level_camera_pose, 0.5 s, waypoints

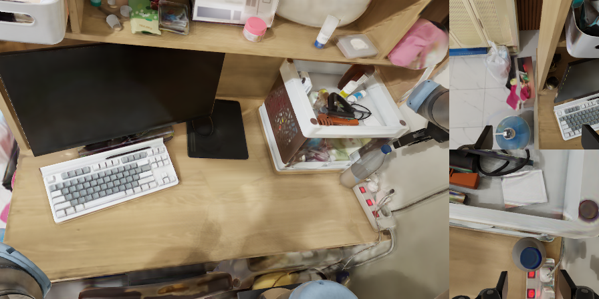R 736 656 561, -9 96 25, 94 0 33, 56. L -416 321 315, -10 87 48, 98 1 18, 88. Camera 947, 20 81 55, 97 -24 0
R684664390491596525594500533056 L396580329490587548598501518088

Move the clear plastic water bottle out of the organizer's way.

R683682395491597525594500533056
